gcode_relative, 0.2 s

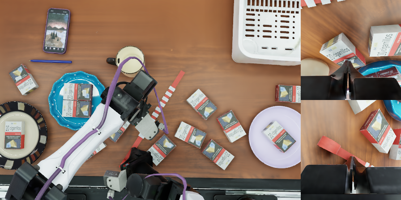R 171 55 18, 38 64 -66, 86 1 50, 0. L 339 76 42, 1 -3 -100, -74 67 -3, 0. Camera 278 -22 844, 8 2 -100, 0 -100 -2

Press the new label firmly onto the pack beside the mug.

T1 G91 G1 X0.0 Y0.0 Z0.0 A0.0 B0.0 C0.0 S0.6
T2 G91 G1 X-0.1 Y-0.5 Z0.5 A0.1 B-0.3 C0.0 S0.0
